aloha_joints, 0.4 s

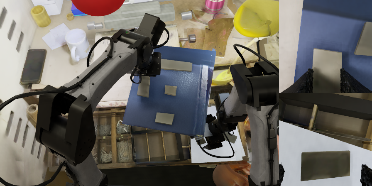R joints 8 141 50 5 -25 -102, 285 -120 -196, 1 42 -91, 93 33 16, 87. L joints -24 97 83 -53 -10 -21, 375 93 146, 40 0 -91, -3 -100 -1, 30. Camera -111 24 816, 51 11 -86, 7 -99 -8
[-0.427, 1.700, 1.444, -0.923, -0.167, -0.369, 0.32, 0.140, 2.466, 0.877, 0.095, -0.439, -1.784, 0.92]

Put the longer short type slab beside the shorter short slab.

[-0.427, 1.699, 1.405, -0.893, -0.177, -0.391, 0.00, 0.140, 2.511, 0.905, 0.118, -0.448, -1.772, 0.92]
